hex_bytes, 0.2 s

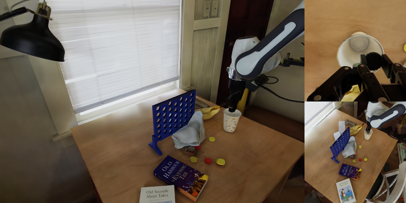R 383 461 745, 2 100 3, -76 3 -65, 30. Camera 605, -3 47 88, 100 6 0

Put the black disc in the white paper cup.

7F07BF8017F380C7EDD90
